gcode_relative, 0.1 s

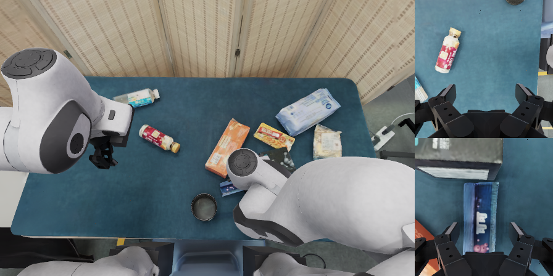R 297 -136 40, 6 -16 -99, -94 -33 0, 70. L 329 246 304, 0 2 -100, -100 4 0, 85. Camera 124 -16 867, 39 3 -92, 4 -100 -2

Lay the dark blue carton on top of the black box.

T1 G91 G1 X0.2 Y-0.1 Z-3.0
